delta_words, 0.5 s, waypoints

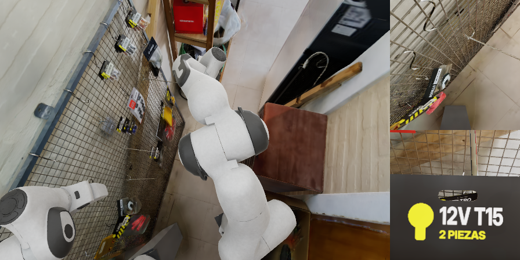R -33 906 540, -41 91 6, 16 1 99, 41. L -382 718 -20, 0 100 -2, 89 0 45, 78. Camera 1219, -2 95 32, 100 2 0

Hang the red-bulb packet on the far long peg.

R left 4 down 4 away 8 tipaway 0 close 3
